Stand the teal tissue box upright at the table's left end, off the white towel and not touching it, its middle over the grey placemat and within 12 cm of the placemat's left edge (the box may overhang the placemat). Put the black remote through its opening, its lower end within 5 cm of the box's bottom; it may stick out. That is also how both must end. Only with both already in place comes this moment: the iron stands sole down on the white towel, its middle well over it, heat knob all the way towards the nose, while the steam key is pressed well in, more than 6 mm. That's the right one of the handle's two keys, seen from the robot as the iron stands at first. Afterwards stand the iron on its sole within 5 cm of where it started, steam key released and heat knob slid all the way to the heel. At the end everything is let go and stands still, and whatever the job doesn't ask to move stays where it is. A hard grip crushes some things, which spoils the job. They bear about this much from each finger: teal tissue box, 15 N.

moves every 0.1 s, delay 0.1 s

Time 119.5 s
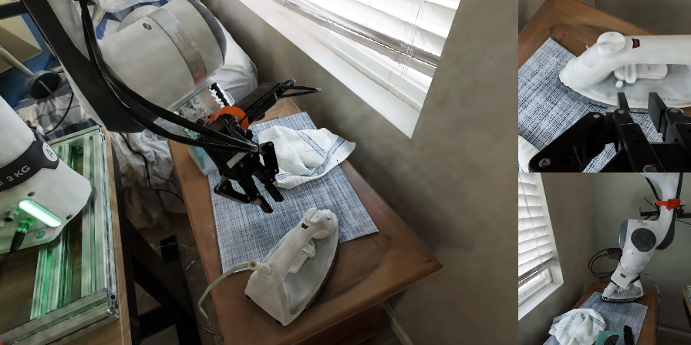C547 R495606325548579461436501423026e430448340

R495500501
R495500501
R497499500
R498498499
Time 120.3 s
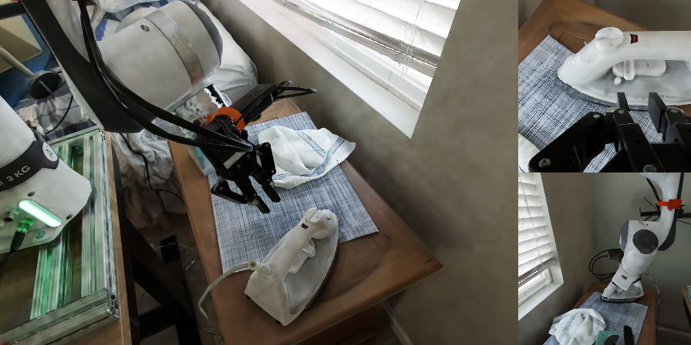C547 R494606325548579461436501423026e430448340

R501497500
R500498501
hold
hold
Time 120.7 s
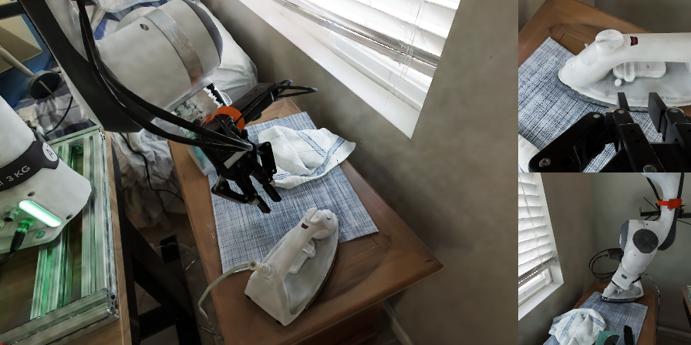C547 R494606325548578461436501423026e430448340

hold
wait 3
R503507495
R505513490
R511523485499500501500
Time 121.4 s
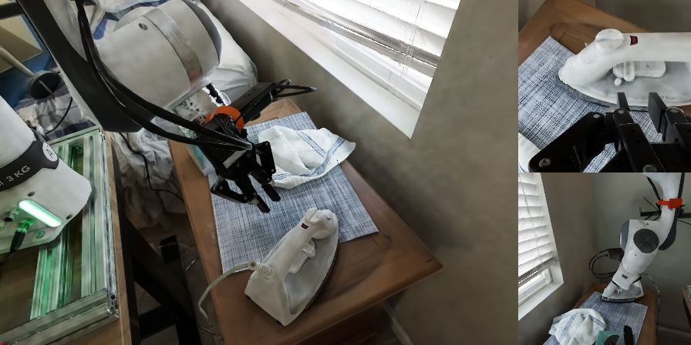C547 R494605325549578461437501423026e430448340

R516533482
R515532486
R517535488
R516534491
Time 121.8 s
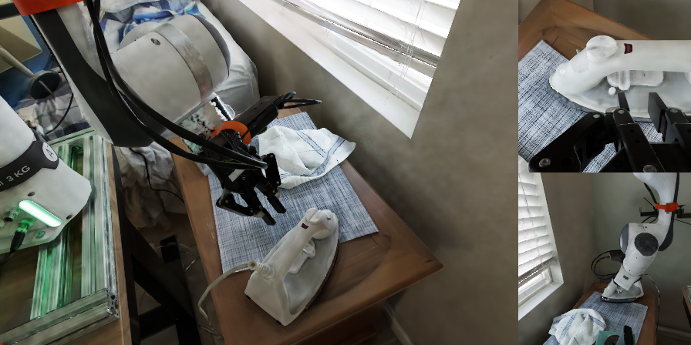C547 R496610320549578461437500422026e435451339

R517532492
R514528493
R513526494
R511523495
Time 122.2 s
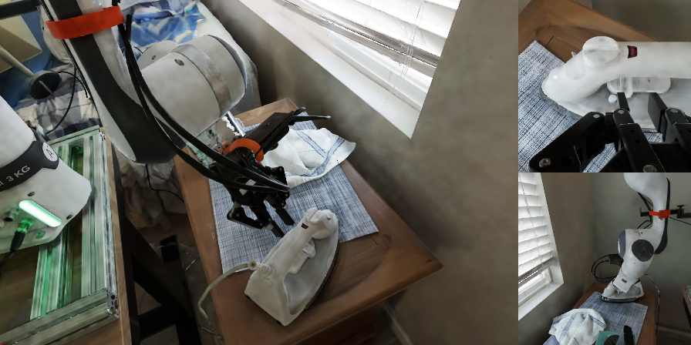C547 R499615318548578461437500422026e441456339

R510522496
R510520496
R509519497
R508519497
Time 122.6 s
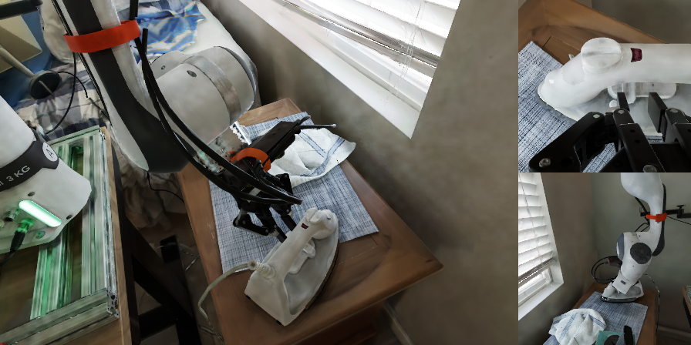C547 R501618316548578461437500422026e444459338

R508519497
R506517498
R505515498
R504513499
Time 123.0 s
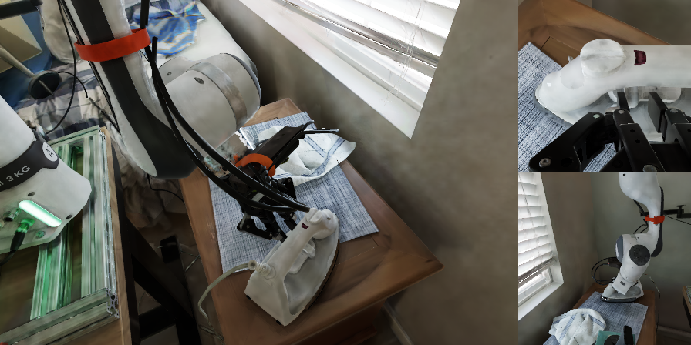C547 R502620316548578461437500422026e446460338

R503511500
R503511500
R503511500
R503510500
